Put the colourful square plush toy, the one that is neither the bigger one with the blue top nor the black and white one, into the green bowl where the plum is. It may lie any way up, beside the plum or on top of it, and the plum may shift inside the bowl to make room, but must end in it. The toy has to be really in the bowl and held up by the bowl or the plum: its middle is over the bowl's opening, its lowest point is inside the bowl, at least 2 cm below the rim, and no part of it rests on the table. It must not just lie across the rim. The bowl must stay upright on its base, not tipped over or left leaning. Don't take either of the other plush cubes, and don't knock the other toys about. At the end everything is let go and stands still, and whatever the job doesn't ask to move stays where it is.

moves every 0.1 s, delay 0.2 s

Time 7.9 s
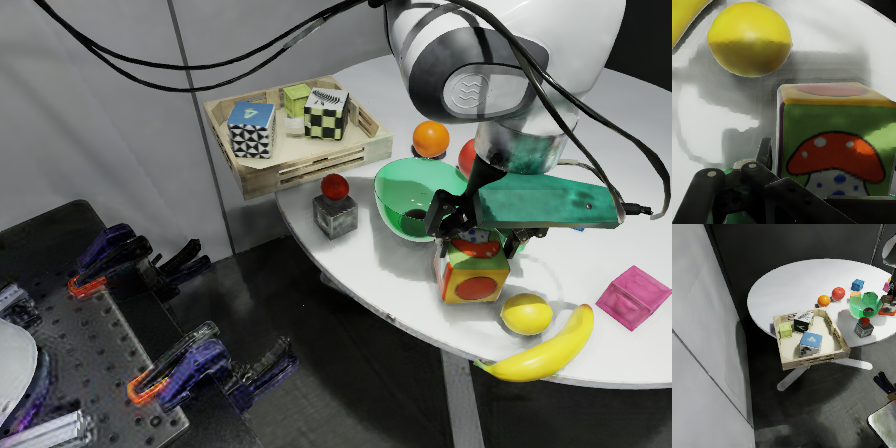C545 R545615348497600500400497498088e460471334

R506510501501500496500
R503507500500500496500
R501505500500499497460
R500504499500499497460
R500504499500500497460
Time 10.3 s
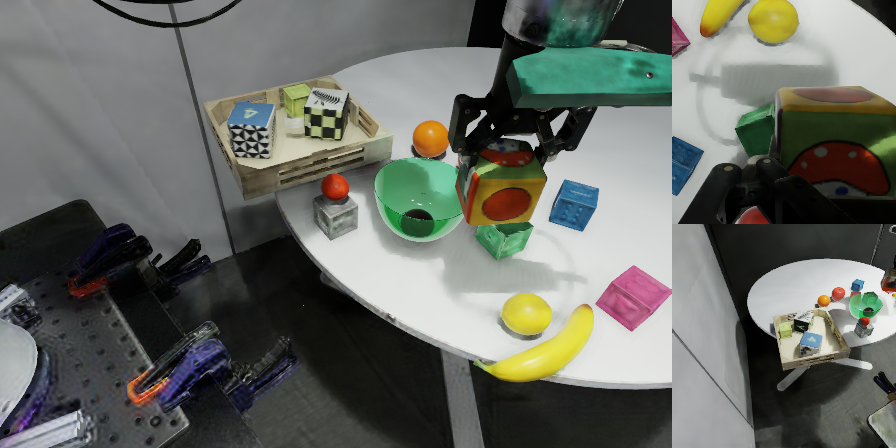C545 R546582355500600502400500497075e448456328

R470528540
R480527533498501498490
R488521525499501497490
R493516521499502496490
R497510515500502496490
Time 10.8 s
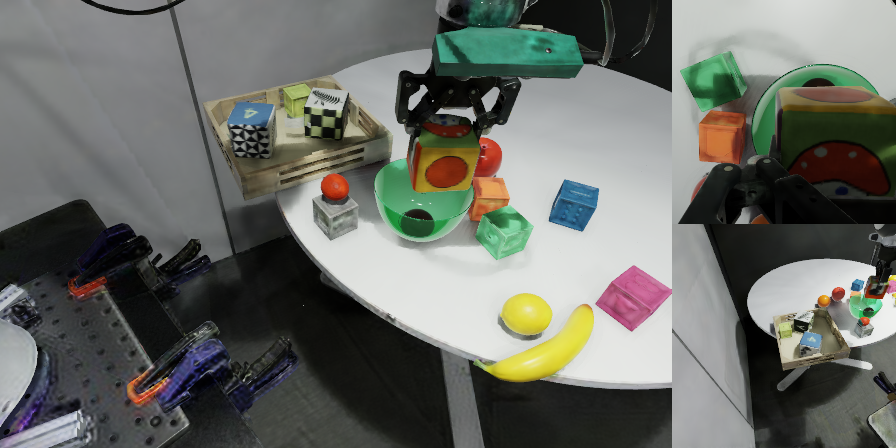C545 R533587373496600501400496497075e444456333

R499507511500502496490
R501505507500502496490
R503504504500502496490
R503504503500502496490
R503504503500501496490
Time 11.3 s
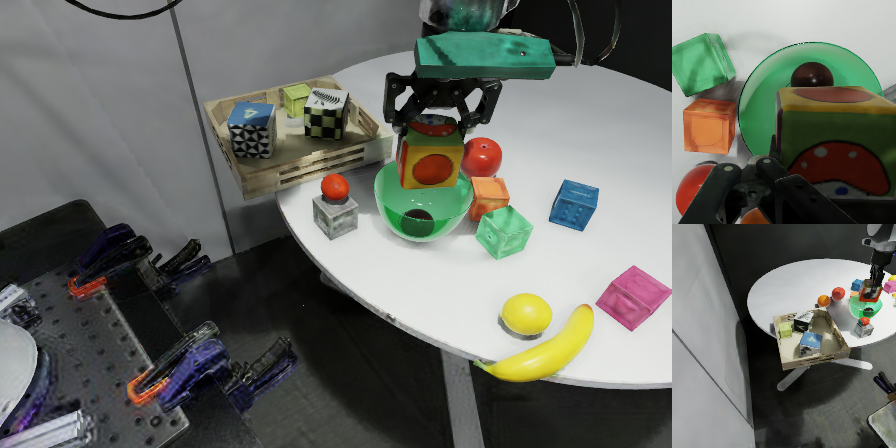C545 R530590377497600501400497497075e444457335

R503504502499501497490
R503504502499501497490
R502504502499501497490
R501503500
R500502499
R499501497
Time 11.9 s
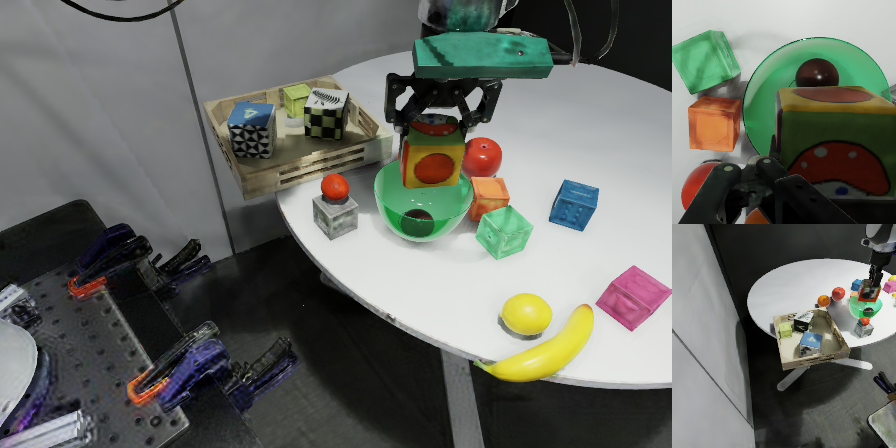C545 R531590379499600501400499498075e444458335

R500499497
R500499497
R500498498
R499498499
R498499500
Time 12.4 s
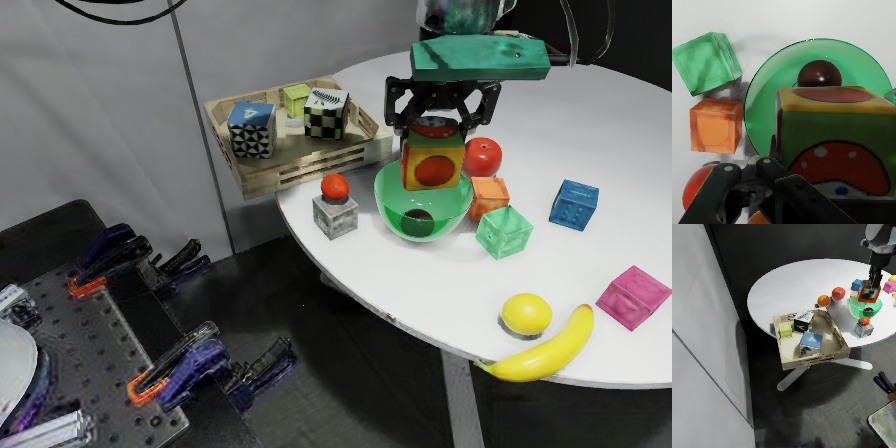C545 R531591378500600500400500498075e444458336

R498499500
R498499500
hold
hold
R500498500
R500498500
R499498500
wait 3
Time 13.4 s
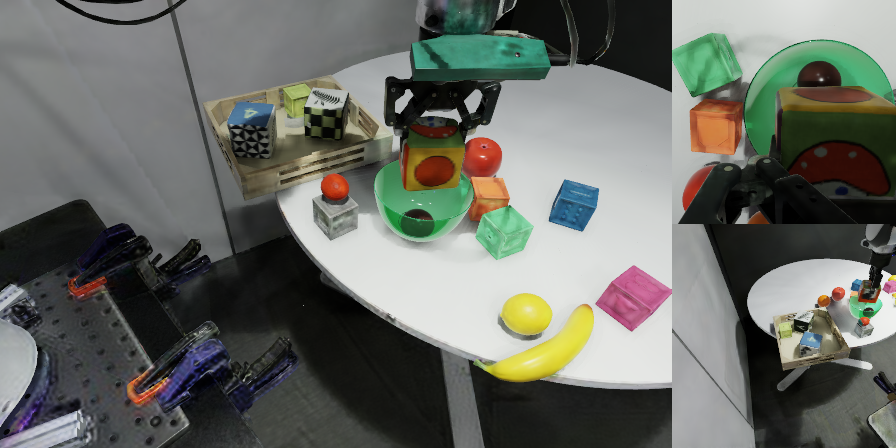C545 R531591378500600500400500498075e444458336

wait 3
R501503501
R501506501
R502507501
R502510501
R503513502
R504513502
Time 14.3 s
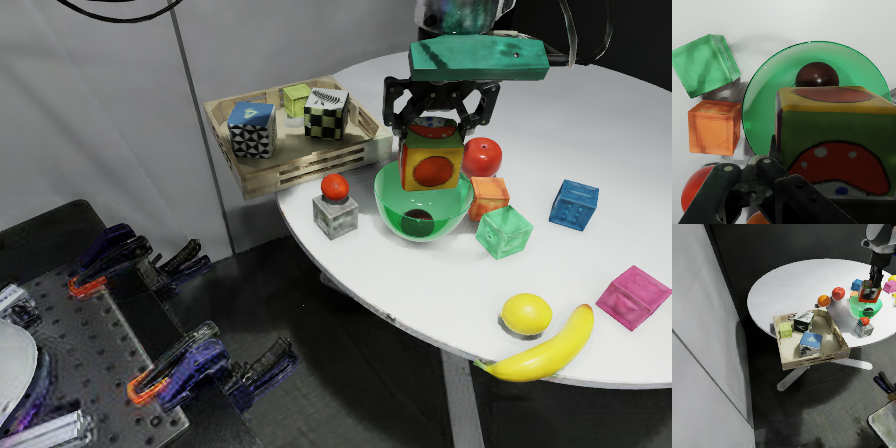C545 R531591378500600500400500498075e444458336

R505515503
R505517503
R506516503
R506517504
R506517504
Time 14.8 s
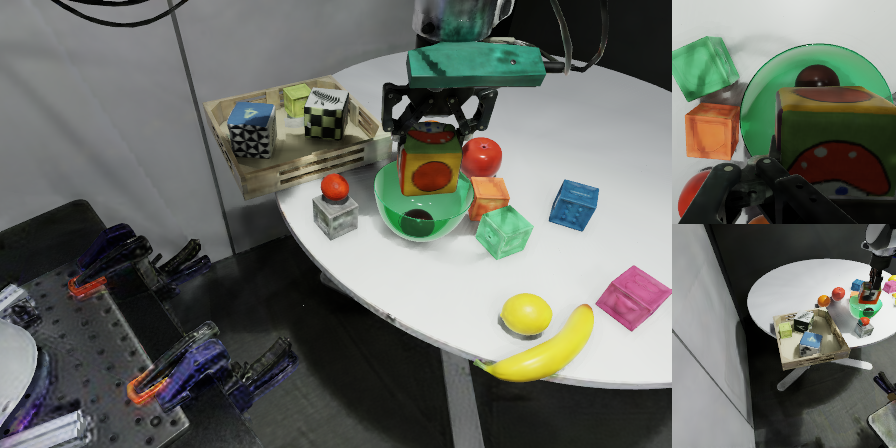C545 R531593377500600500400500498075e444458336

R506516504
R506516504
R506517504
R506516505
R506517505
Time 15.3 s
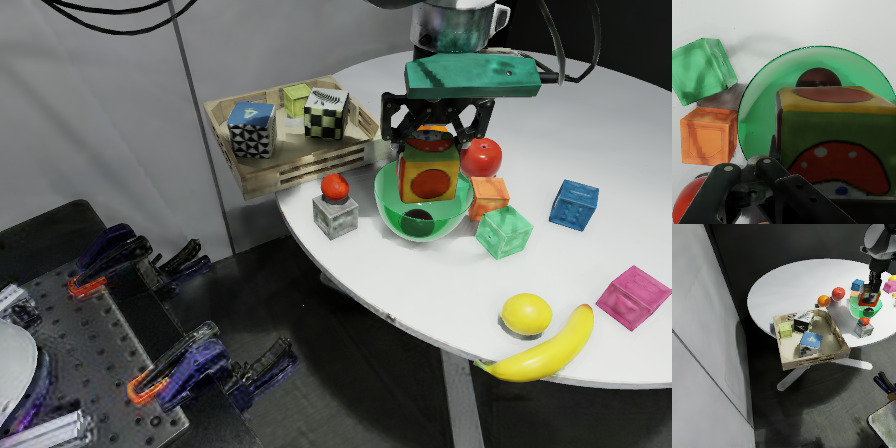C545 R530596377501600499400500498075e445460337

R506517505
R506516506
R506517506
R506517506
R507516506
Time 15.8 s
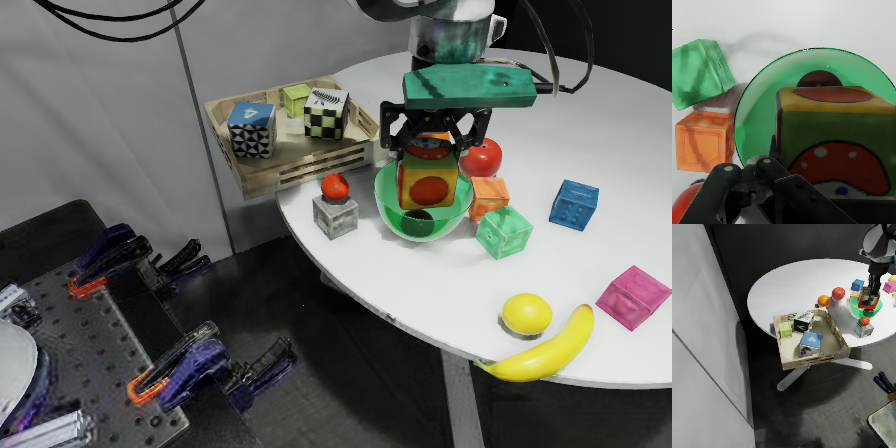C545 R530599377501600498400501498075e446461338

R507517506
R507517506
R507517506
R507517506
R508518506
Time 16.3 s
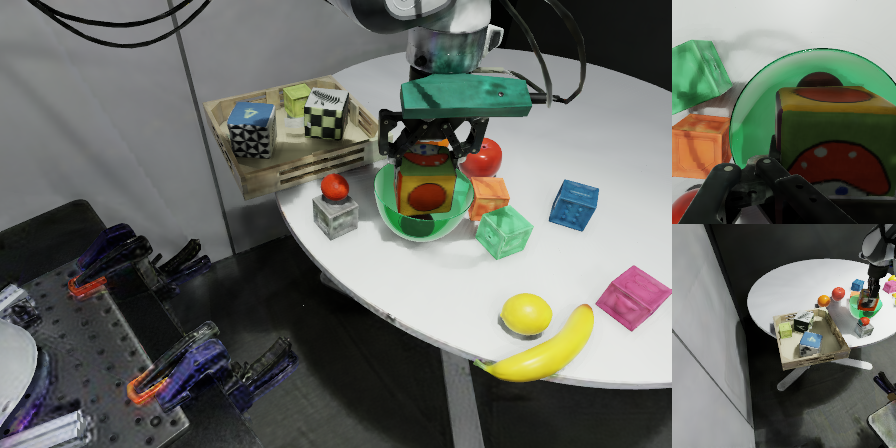C545 R530602377501600498400501498075e447462339

R508517507
R508517507
R508518507
R508518507
R508521507
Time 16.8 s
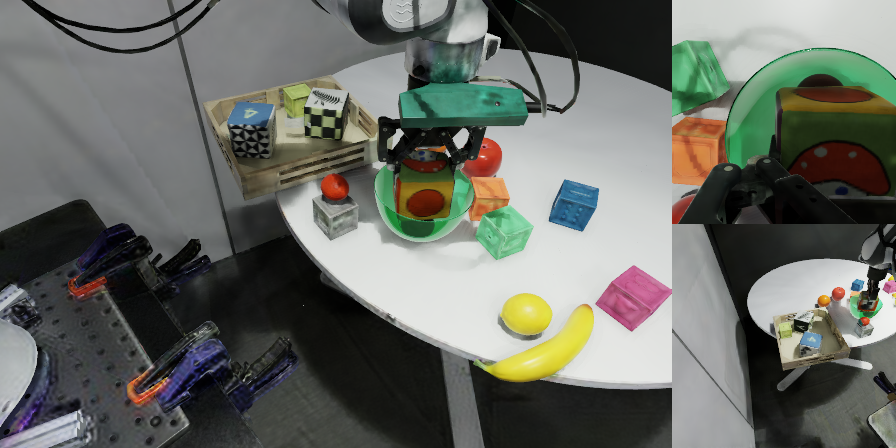C545 R530604376501600498400501498075e448464340

R507523506
R500500500500500500490
hold
hold
R499502499
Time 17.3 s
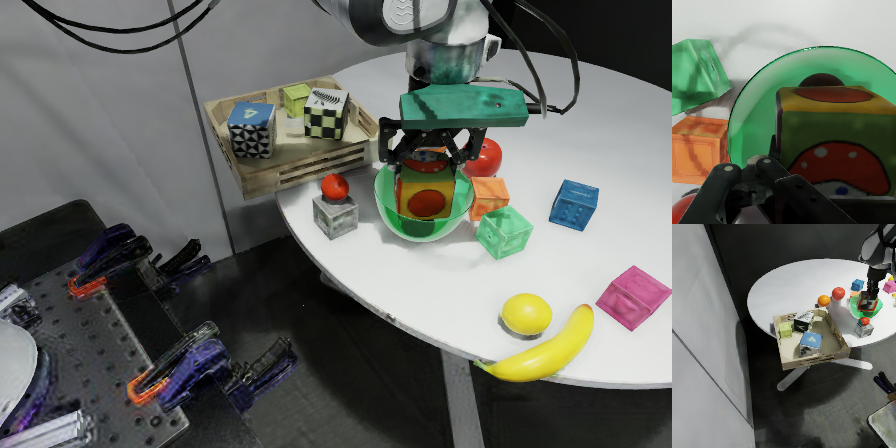C545 R530605377501600499400501498075e448464340

R499502499
R499502499500500500514
R500502499500500500513
R500499500500500500514
R501496500500500500508
